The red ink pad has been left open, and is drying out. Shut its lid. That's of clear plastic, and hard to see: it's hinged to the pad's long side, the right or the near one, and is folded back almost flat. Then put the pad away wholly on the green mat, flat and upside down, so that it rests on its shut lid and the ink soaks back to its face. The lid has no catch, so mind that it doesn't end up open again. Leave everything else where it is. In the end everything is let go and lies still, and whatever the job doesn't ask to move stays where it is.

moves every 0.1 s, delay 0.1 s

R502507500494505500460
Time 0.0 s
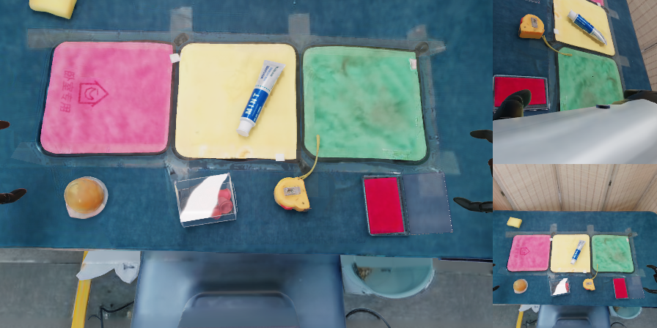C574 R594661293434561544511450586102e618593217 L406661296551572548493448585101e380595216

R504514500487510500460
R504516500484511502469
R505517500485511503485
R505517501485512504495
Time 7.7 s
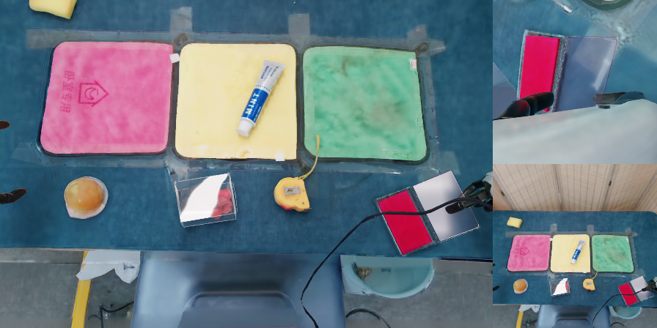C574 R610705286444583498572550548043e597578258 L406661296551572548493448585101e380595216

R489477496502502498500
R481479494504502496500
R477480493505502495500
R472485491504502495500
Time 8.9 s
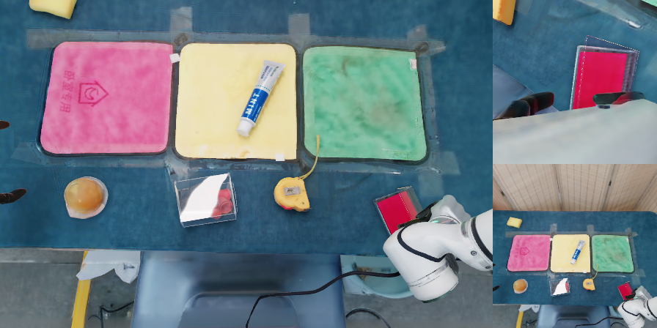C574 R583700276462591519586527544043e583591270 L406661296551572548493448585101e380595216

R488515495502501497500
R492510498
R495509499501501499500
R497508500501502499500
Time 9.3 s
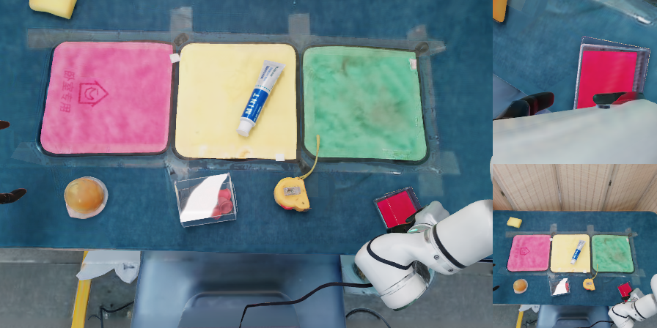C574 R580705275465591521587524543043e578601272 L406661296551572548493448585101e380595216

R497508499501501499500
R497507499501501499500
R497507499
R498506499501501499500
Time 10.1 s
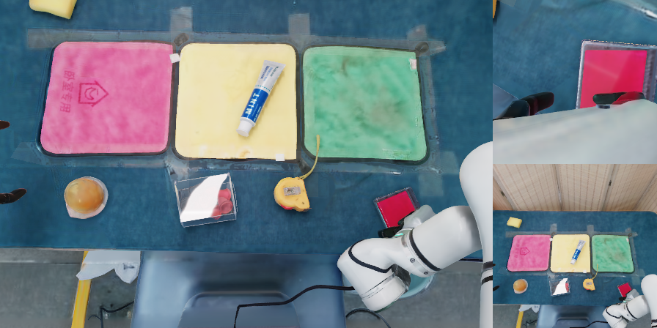C574 R578710274467592523588521542043e574607272 L406661296551572548493448585101e380595216

hold
R500502500
R500504500
R500505500
R500505500
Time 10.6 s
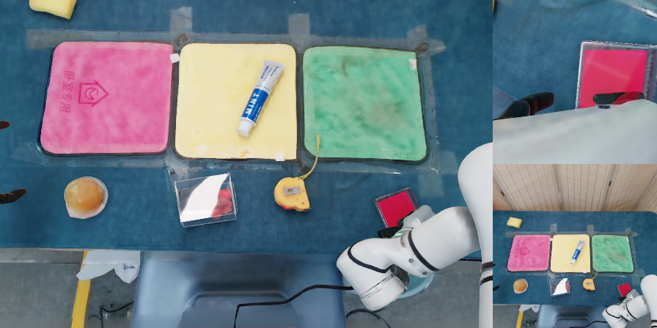C574 R578711274467592523588521542043e574608271 L406661296551572548493448585101e380595216

R500505499
R500505499
R500500500
R500500500
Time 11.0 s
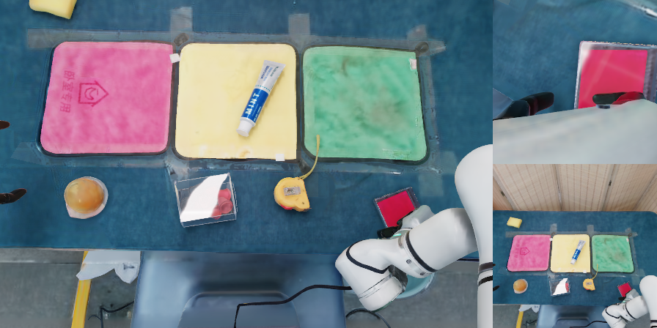C574 R578711275468592524588521542043e574609271 L406661296551572548493448585101e380595216

hold
hold
R505496496502502495500
R510492493504504490500
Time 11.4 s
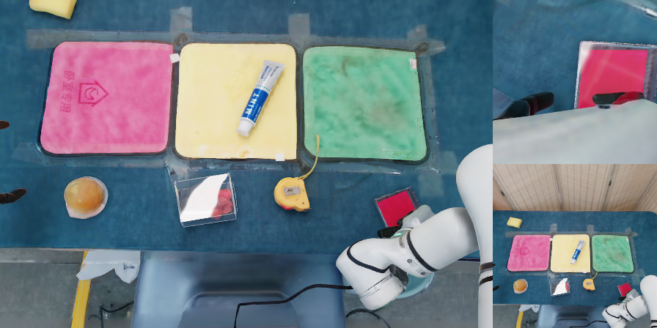C574 R579711274470592525590518541043e573610271 L406661296551572548493448585101e380595216

R515495489504504490500
R517498489504503493500
R518500488502502494500
R514501491501501496500
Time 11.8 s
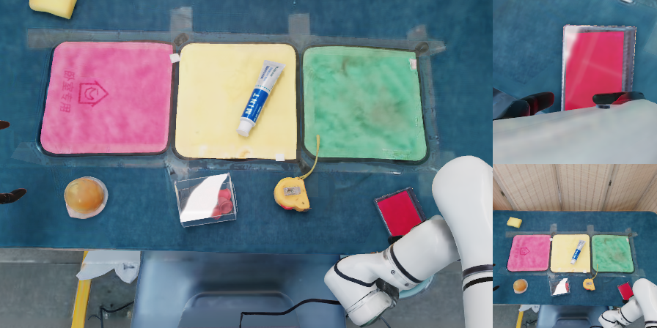C574 R585709270482593531593505537043e571616269 L406661296551572548493448585101e380595216

R510501493501501497500
R509501495
R507501496501501498500
R507501496
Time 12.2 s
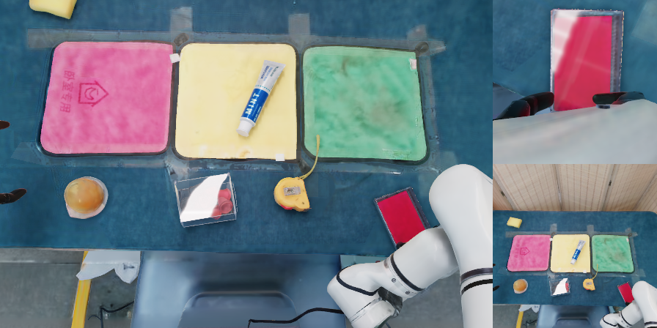C574 R589710267486593533593502536043e571619268 L406661296551572548493448585101e380595216

R506501495501500499500
R507501496501500498500
R505501496
R503500499
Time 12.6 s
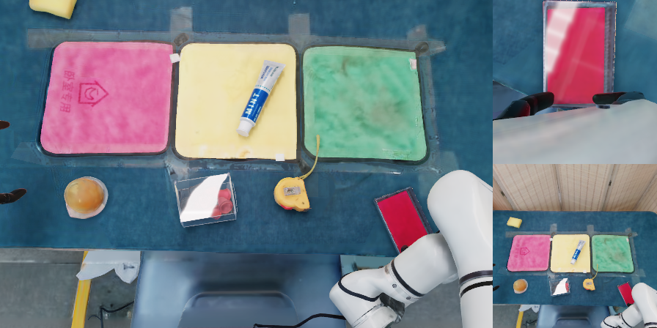C574 R591710266488593534594500535043e572621267 L406661296551572548493448585101e380595216

hold
hold
hold
R500500500501501500540
R500501499502502501540
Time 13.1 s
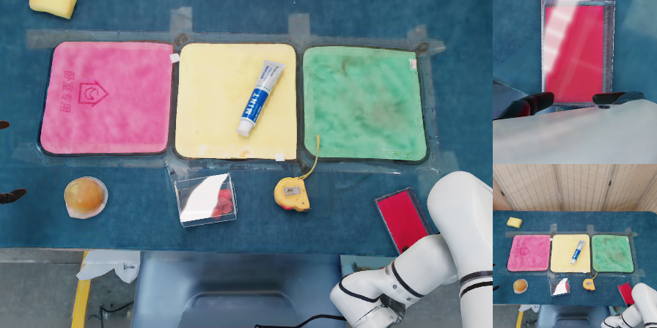C574 R592710266488593534594499535058e572621266 L406661296551572548493448585101e380595216

R499502499502502501537
R498502499501502501523
R498501499501502501512
R499501499502502501505
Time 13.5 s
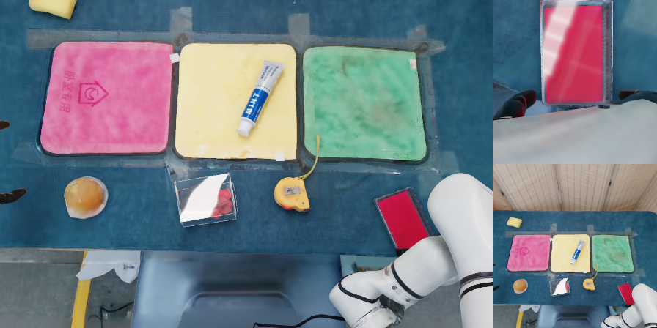C574 R591711265488592536595500533094e572622266 L406661296551572548493448585101e380595216

R500504499
R499507500
R499506500
R499505499
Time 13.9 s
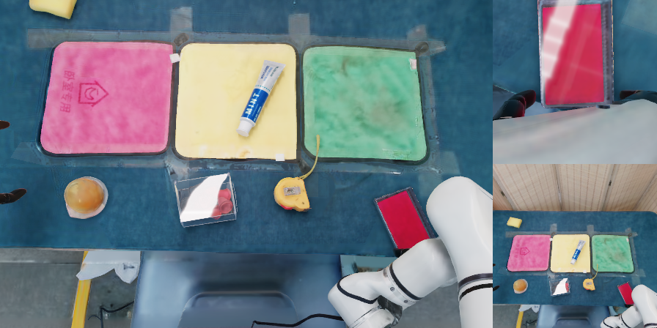C574 R591712265488592538595500532094e572624265 L406661296551572548493448585101e380595216

R500505499
R500506499
R500505499
R499504499
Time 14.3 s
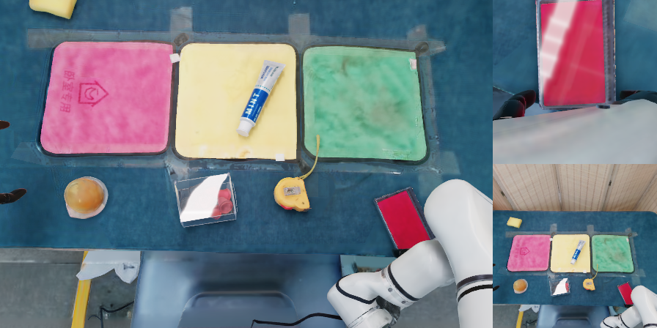C574 R591714265488592538595500532094e572625265 L406661296551572548493448585101e380595216

R499504500
R499505500
R500505499
R500500500
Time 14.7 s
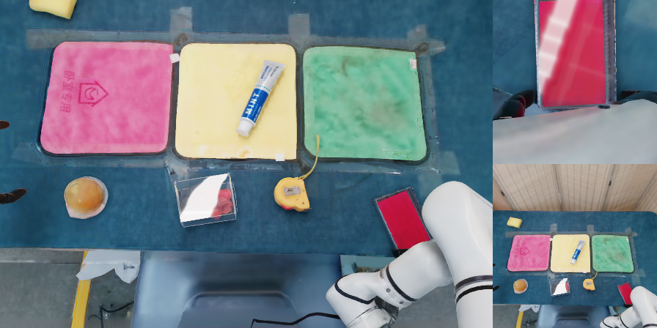C574 R592715266489592538595498532095e572625264 L406661296551572548493448585101e380595216

R500500500500500500500
hold
hold
hold
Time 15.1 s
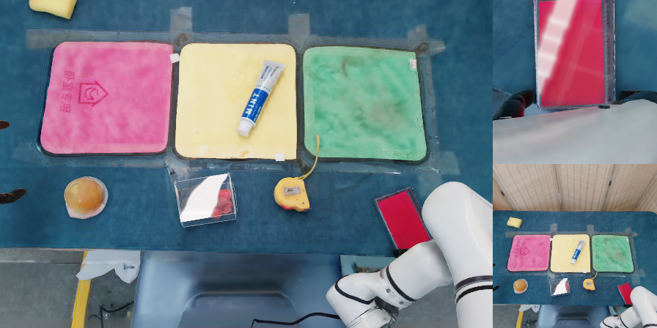C574 R592715266489592538595499532095e572625264 L406661296551572548493448585101e380595216

hold
R500500500500500500469
R500500500500500500469
R500501500500500500487
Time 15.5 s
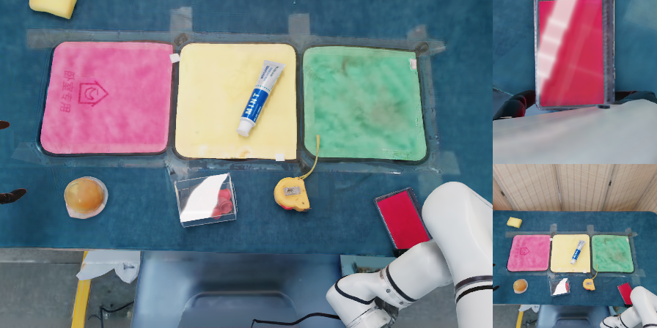C574 R592715266489592538595499532085e572625264 L406661296551572548493448585101e380595216

R500501500500500500489
R500501500500500500489
R500501500500500500489
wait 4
R500494500
R500488500
R501482501
R501480502
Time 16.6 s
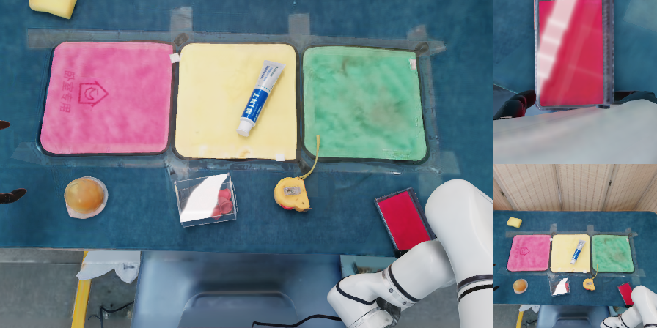C574 R591711265488592537595499532085e573624265 L406661296551572548493448585101e380595216

R501488502
R500496502
hold
hold
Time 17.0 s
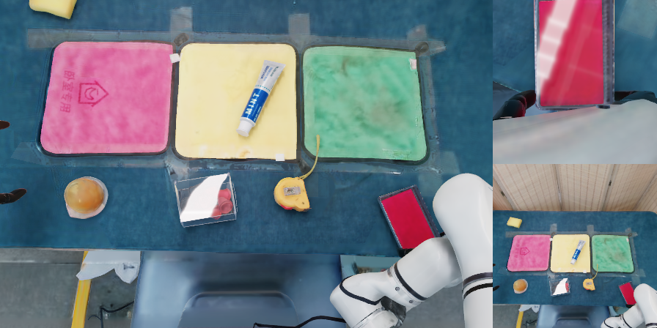C574 R592708265489592538595499532085e573621267 L406661296551572548493448585101e380595216

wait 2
R501486509497496494490
R503474517493492488490
R504471525493491486490
R503473524493491486490e474478515
R503476525493491486490e471479514
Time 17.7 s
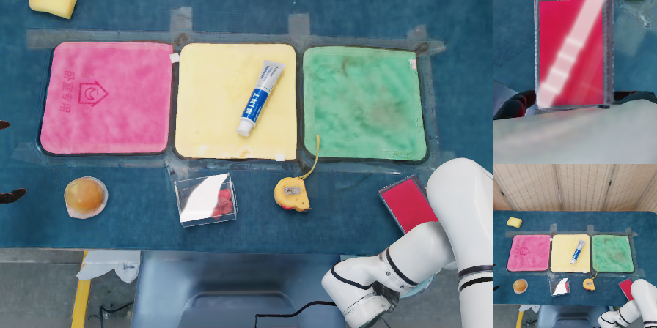C574 R593698273502597526588486545085e567615271 L406661296551572548493448585101e380595216

R504478525493490485490
R504480525494490486490
R504481524493490486490
R504482524493490486490e476488504
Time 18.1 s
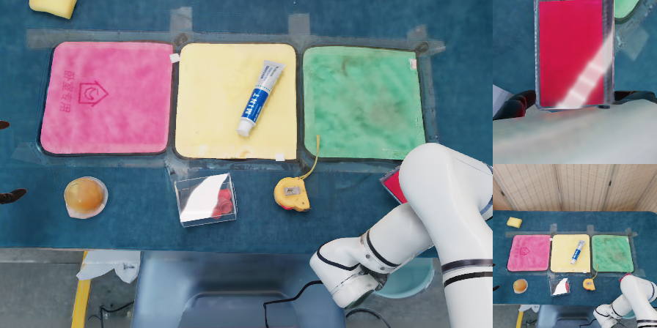C574 R595690283520597515576475560085e557609274 L406661296551572548493448585101e380595216

R504482524494490486490e475490502
R503484524494490485490
R503486524494490486490
R503488523493490486490
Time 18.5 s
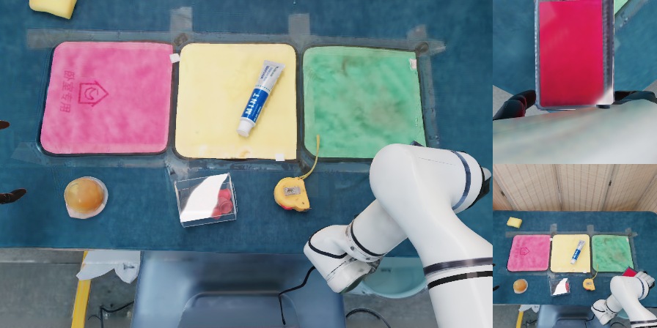C574 R596683292538592509560468573085e549606275 L406661296551572548493448585101e380595216

R503488524493489486490
R502490524493489486490
R503491524493489486490
R503493524493489486490
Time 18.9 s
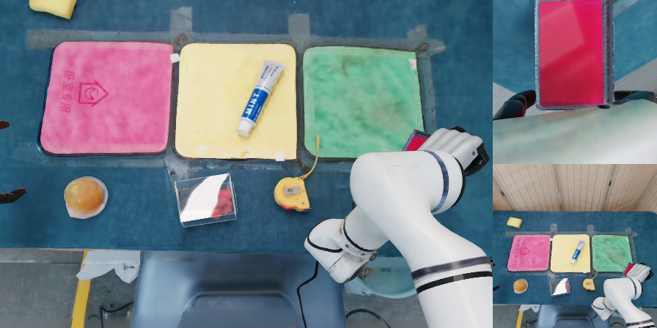C574 R598678302556583506541466585085e545607274 L406661296551572548493448585101e380595216

R503494524493490486490
R503495524494490486490
R503495525494489486490
R503498525492489486490
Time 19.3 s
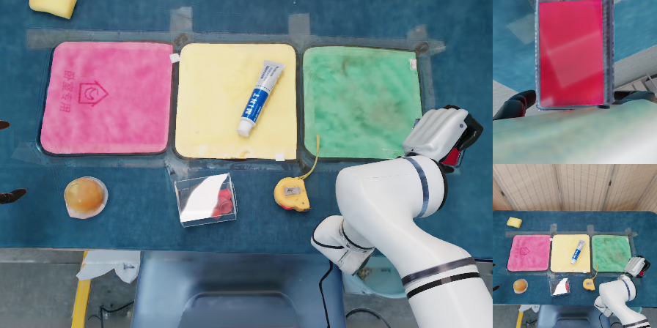C574 R599676312571570507521469593085e542610273 L406661296551572548493448585101e380595216

R504500525492489487490
R504503525492489487490e509512498
R505504525492489486490e512514497
R505508526493490486490
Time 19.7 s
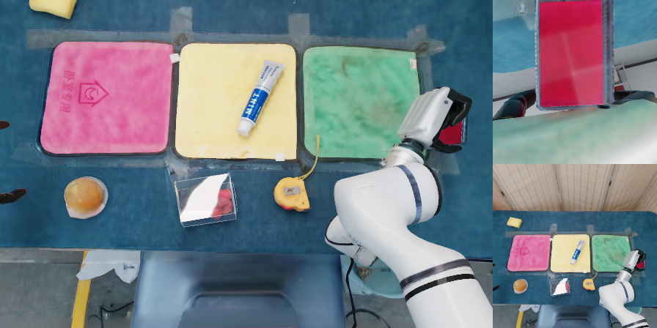C574 R601676322582555512500479598085e543615271 L406661296551572548493448585101e380595216

R505509527493490485490
R504511527493490486490
R505512527493490485490
R502518528494490486490e524527486
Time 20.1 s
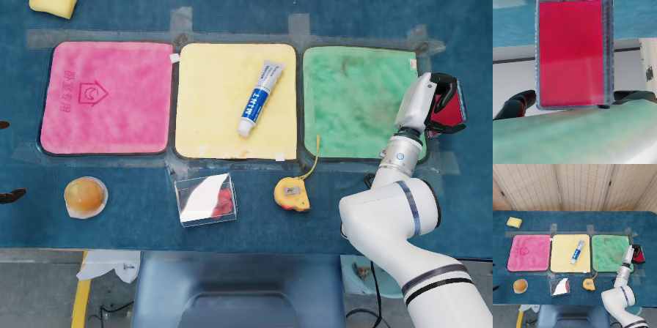C574 R603680334591537520483491598085e548624267 L406661296551572548493448585101e380595216

R500523527494491487490e528532480
R501518516496494492490
R486513501498497498490
R472510494
